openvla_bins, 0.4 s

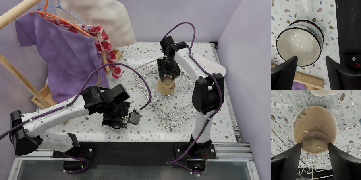R 176 -65 984, -1 30 96, 99 -10 4, 57. L -92 125 819, 32 42 85, -21 91 -37, 59. Camera 952, 0 -48 -87

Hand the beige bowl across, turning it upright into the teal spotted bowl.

126 112 94 129 120 135 48 140 120 122 122 159 100 177
